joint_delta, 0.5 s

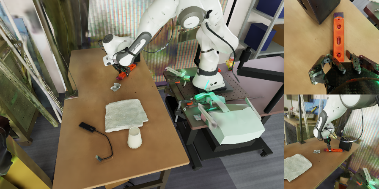R joints 27 38 -39 -113 8 132 -63, 547 -160 14, -22 -27 -94, -77 64 0, 60. Camera 599 866 764, -13 -72 -69, -98 18 0

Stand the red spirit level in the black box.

R499505500510503495499501
